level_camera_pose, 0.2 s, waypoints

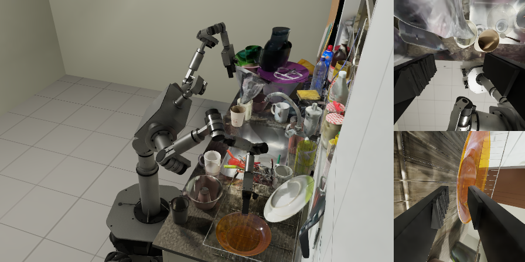R 214 1181 1088, -14 54 -83, -10 -84 -53, 28. L 221 944 2023, 24 97 -8, -28 -1 -96, 72. Base. Head -2 42. Camera 1236, 0 56 83, 100 0 0
R554795522486554417490416447028 L555736756524597492472499404072 B500500500 E500500

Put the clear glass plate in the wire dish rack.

R553795523485554417490416447028 L555736756525597492472499404072
